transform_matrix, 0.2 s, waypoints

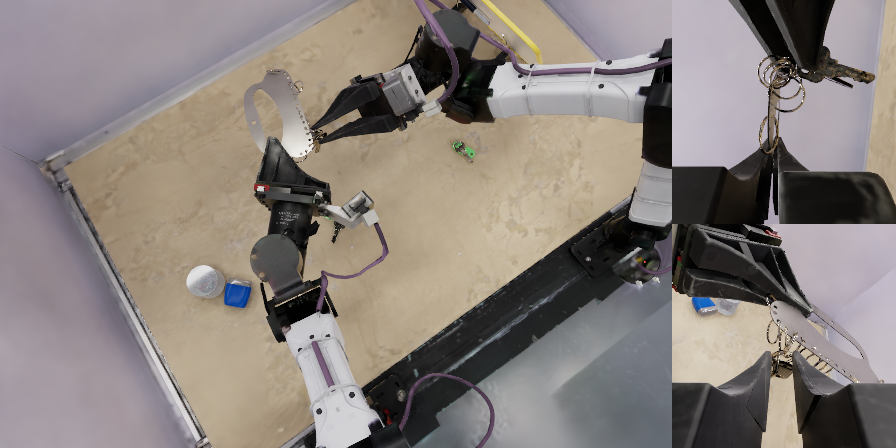R 402 111 248, -4 100 3, 84 2 55, 18. L 418 180 254, 76 -65 3, -1 -6 -100, 2. Camera 159 252 809, 20 -14 -97, -55 -83 0
right matrix: -0.545 0.838 -0.038 0.402 -0.045 0.016 0.999 0.111 0.838 0.546 0.029 0.248; gripper: 0.018
left matrix: -0.654 -0.006 0.756 0.418 -0.755 -0.056 -0.653 0.180 0.046 -0.998 0.032 0.254; gripper: 0.002

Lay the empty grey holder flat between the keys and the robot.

right matrix: -0.568 0.821 -0.061 0.402 -0.058 0.034 0.998 0.107 0.821 0.570 0.029 0.246; gripper: 0.006
left matrix: -0.671 -0.001 0.742 0.417 -0.741 -0.056 -0.670 0.178 0.042 -0.998 0.036 0.257; gripper: 0.000
